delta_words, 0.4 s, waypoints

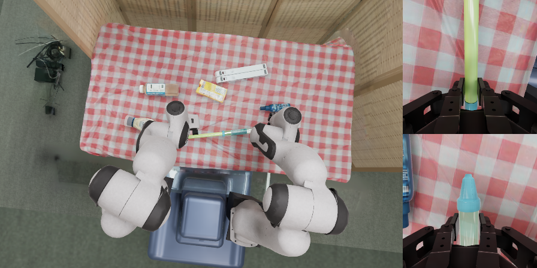R 355 1314 196, 0 100 0, 10 0 -99, 25. L -77 1314 156, 2 98 -22, 10 -22 -97, 16. Camera 1376, 1 99 13, 100 -1 0

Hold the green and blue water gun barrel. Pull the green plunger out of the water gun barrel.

R right 84 down 6 near 1 cw 2 close 25 L right 30 down 6 away 14 cw 2 close 16
